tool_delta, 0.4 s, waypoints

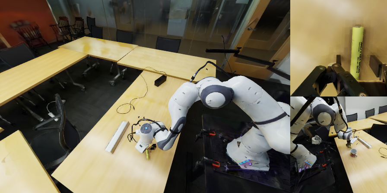R 0 961 359, 0 100 0, 100 0 6, 54. Camera 978, -1 70 71, 100 1 0

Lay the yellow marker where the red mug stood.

R500500500500500500496
